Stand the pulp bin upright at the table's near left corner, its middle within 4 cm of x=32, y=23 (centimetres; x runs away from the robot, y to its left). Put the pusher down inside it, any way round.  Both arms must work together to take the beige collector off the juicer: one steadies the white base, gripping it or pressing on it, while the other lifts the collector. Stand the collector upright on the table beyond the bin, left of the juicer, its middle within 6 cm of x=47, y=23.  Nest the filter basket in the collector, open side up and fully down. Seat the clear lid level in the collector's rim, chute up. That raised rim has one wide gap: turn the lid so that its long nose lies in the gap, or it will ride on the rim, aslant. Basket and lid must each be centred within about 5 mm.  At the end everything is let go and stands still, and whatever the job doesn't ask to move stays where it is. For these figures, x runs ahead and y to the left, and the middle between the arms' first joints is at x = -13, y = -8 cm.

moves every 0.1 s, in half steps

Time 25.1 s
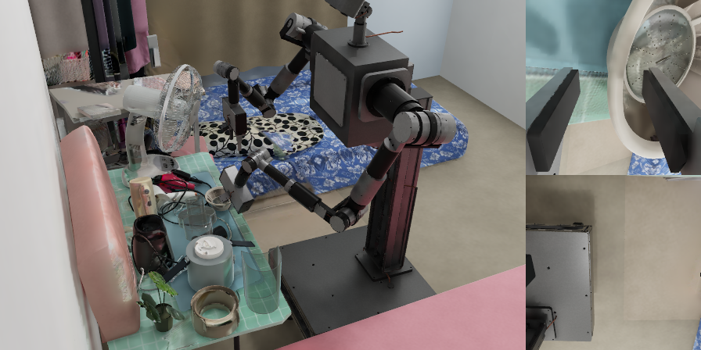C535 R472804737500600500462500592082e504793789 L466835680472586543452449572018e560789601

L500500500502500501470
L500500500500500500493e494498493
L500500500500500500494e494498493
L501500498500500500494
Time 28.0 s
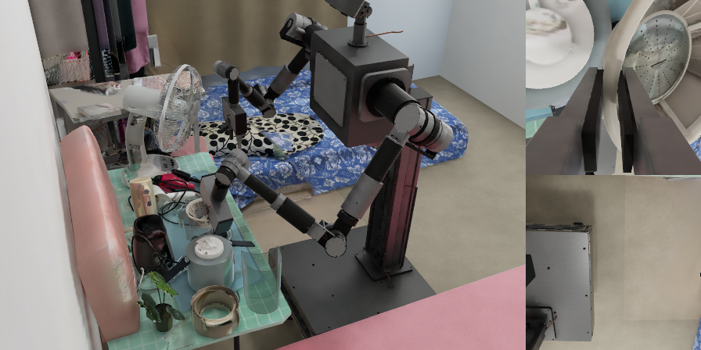C535 R472804737500600500462500592082e504793789 L458787596479586546464450579006e549769549

L491486375500504500494
L493486374497504501494
L506494374
L516498376500502500494
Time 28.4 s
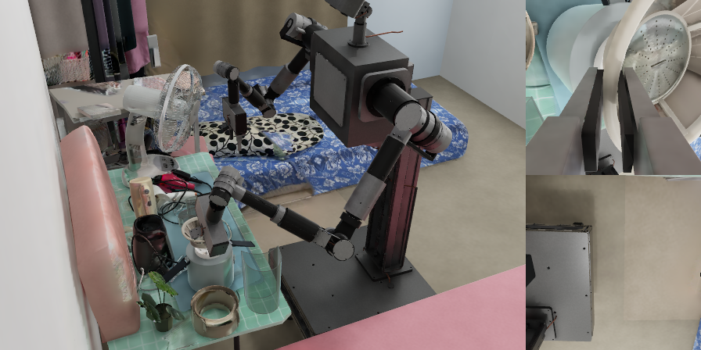C535 R472804737500600500462500592082e504793789 L459785566481587546468450580006e552761537

L530506379
L542512381e538494461
L540544397e541510475
L532574418
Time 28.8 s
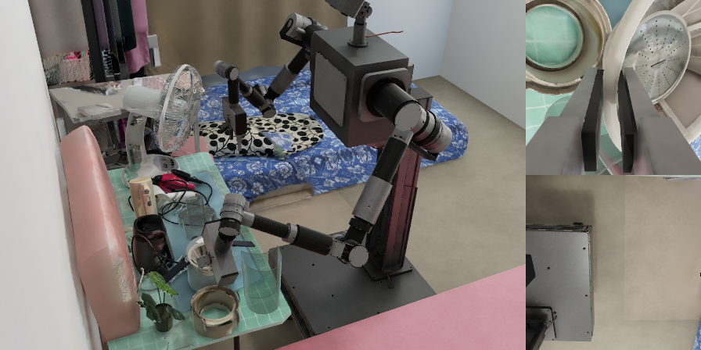C535 R472804737500600500462500592082e504793789 L466791543480586546469450581006e559760529

L522602453
L509620486
L506614502
L504604501
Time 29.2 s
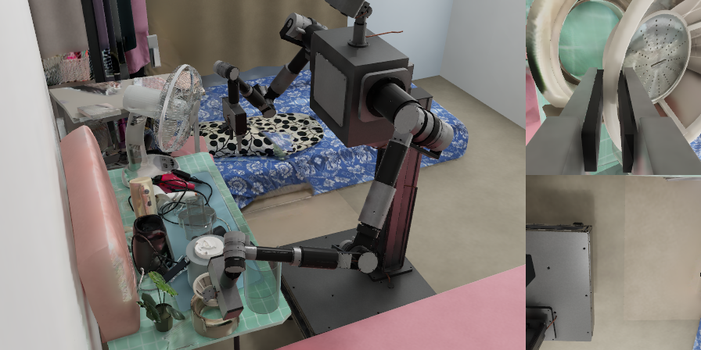C535 R472804737500600500462500592082e504793789 L468815538480587546468450580006e565766531

L504576501
L504552501
L501538503
L501532503e497510514
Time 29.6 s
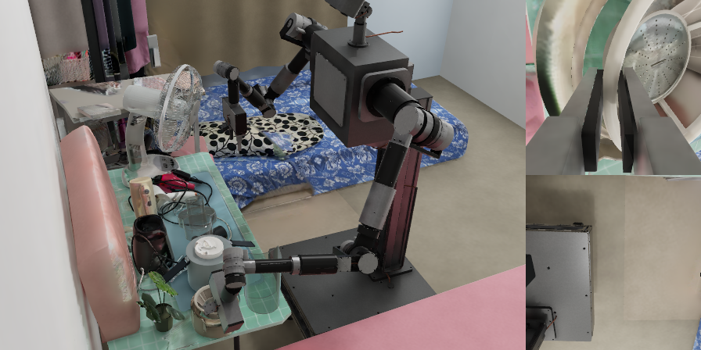C535 R472804737500600500462500592082e504793789 L468825538480587546468450580006e566769533

L499514502
hold
hold
hold
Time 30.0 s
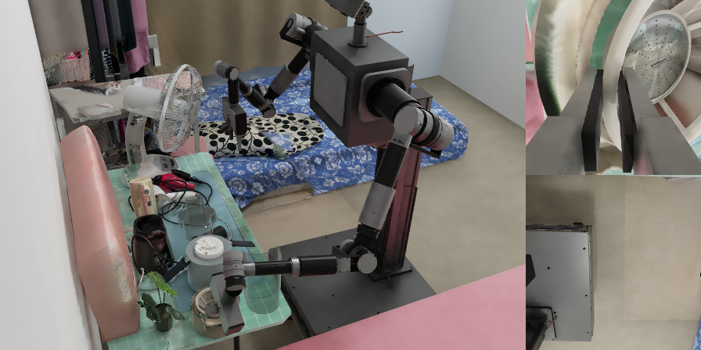C535 R472804737500600500462500592082e504793789 L469828538481587546467450580006e566770534

hold
L500500500491500497514
L501502498481500493514
L501502498474500490507
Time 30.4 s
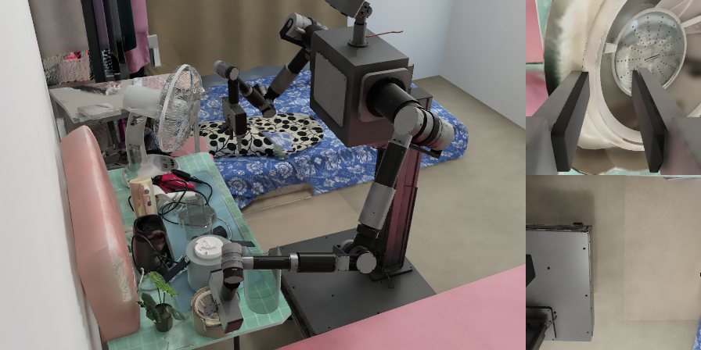C535 R472804737500600500462500592082e504793789 L468828538484591537465459585020e565770534

L501500496469500486500
L501496498467502486500
L501494498466502488500
L500472500476502491500
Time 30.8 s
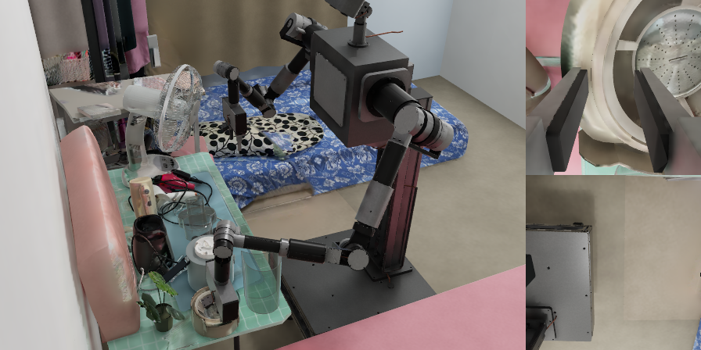C535 R472804737500600500462500592082e504793789 L469826537494599514463484592022e561768535

L499452502483502494500
L494422504479500499540
L495400509475498504540
L490400522477498521533
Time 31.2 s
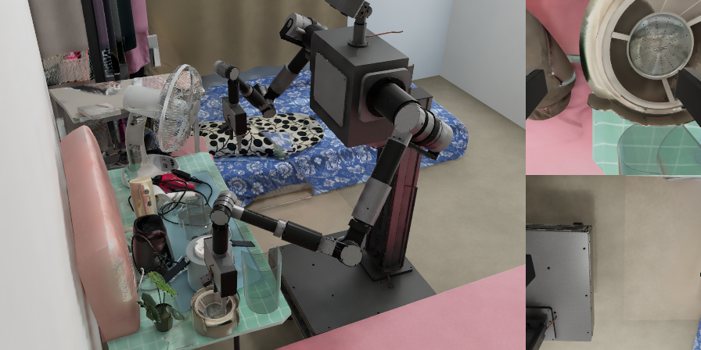C535 R472804737500600500462500592082e504793789 L468808539492600498462499593069e557765535

L484406532481496535520
L490434526487498529500e519526511
L495458519492500521500e512520513
L498480512498500510500
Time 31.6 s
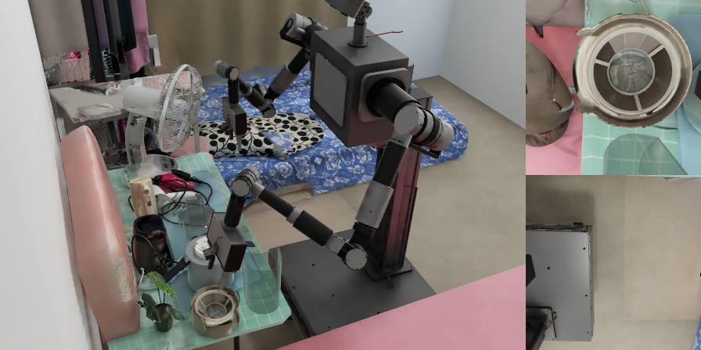C535 R472804737500600500462500592082e504793789 L466795543473596489461500592081e560768536

hold
hold
hold
L492496523500508500500
L483492547500514500500
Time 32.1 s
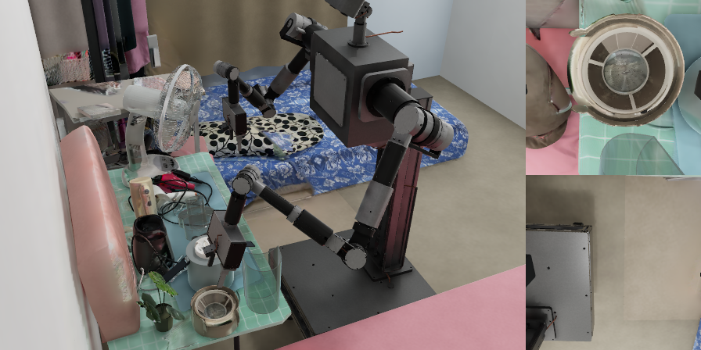C535 R472804737500600500462500592082e504793789 L465795547473596490464500593081e559768537

L471486579499524502500
L461478601499532504500
L457478612499538504500
L455478618500540504500
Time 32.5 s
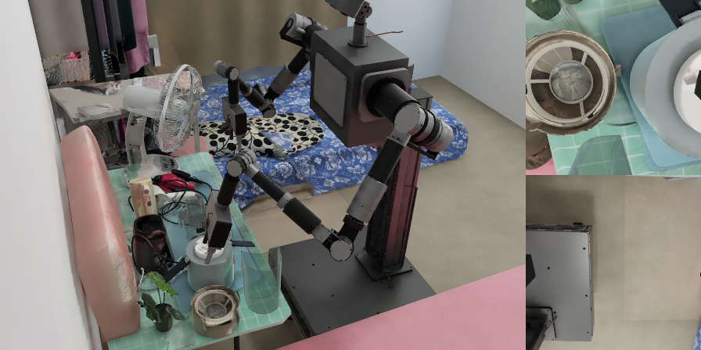C535 R472804737500600500462500592082e504793789 L457791568469595496488500599081e550766543

L460486622500544504500e453492547
L465494624499548502500e456492550
L471504626500554500500
L475510625498558499500
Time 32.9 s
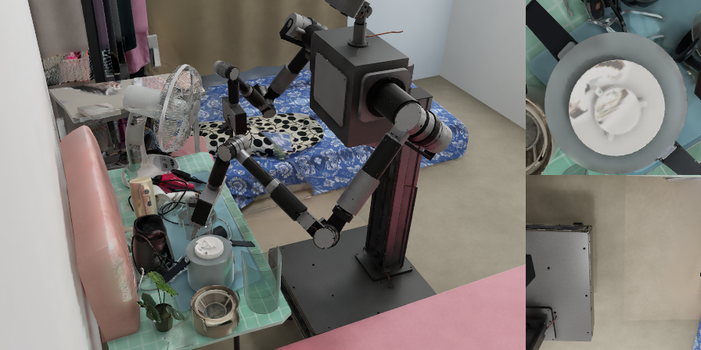C535 R472804737500600500462500592082e504793789 L449791595469595509528500596081e541764553

L480518623498560499500
L482522625498564499500
L483524622499564497500
L483522622499562497500
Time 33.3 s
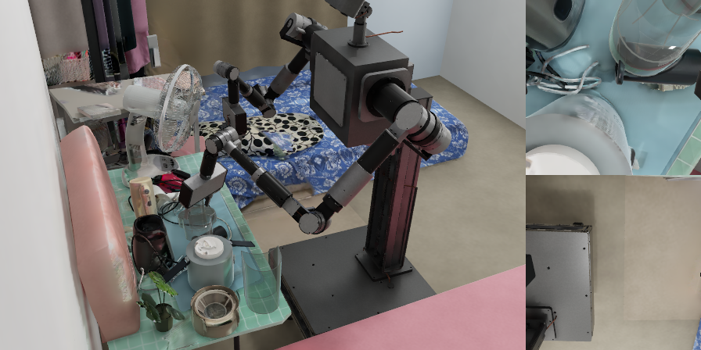C535 R472804737500600500462500592082e504793789 L445796622478595522570500571081e532758563

L482522623498562499500e452472578
L483522626498564499500e452466589
L484522618499560497500
L486518608499554497500
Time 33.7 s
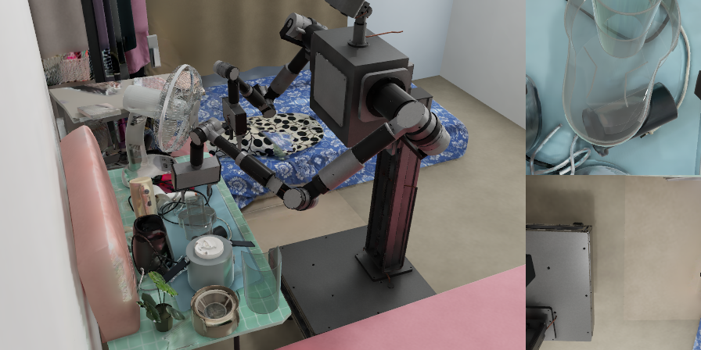C535 R472804737500600500462500592082e504793789 L442802648491595528595500531081e522751579

L488512579498538499500
L493506553498524499500
L497502526500512500500
L498500506
